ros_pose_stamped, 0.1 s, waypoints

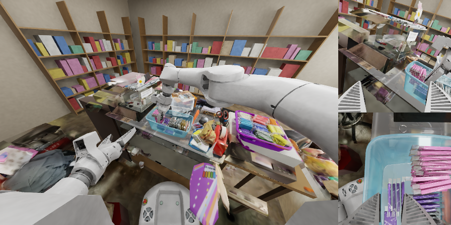R 471 92 91, 8 20 -98, 92 -39 0, 42. L 236 260 208, 94 0 -33, 11 -95 31, 119. Base. Camera -95 26 593, 80 0 -60, 1 -100 2
right_pose: {position: {x: 0.4706, y: 0.0924, z: 0.0914}, orientation: {x: -0.828, y: -0.551, z: -0.088, w: 0.061}}
right_gripper: {position: 0.0415}
left_pose: {position: {x: 0.2362, y: 0.2600, z: 0.2079}, orientation: {x: 0.803, y: 0.136, z: 0.572, w: 0.094}}
left_gripper: {position: 0.1188}
base: {forward: 0.0000, left: 0.0000, turn_left: 0.000}

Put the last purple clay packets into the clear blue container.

right_pose: {position: {x: 0.4707, y: 0.0824, z: 0.1514}, orientation: {x: -0.831, y: -0.547, z: -0.085, w: 0.058}}
right_gripper: {position: 0.0838}
left_pose: {position: {x: 0.2365, y: 0.2599, z: 0.2077}, orientation: {x: 0.803, y: 0.136, z: 0.572, w: 0.094}}
left_gripper: {position: 0.1187}
base: {forward: -0.0005, left: -0.0002, turn_left: 0.000}
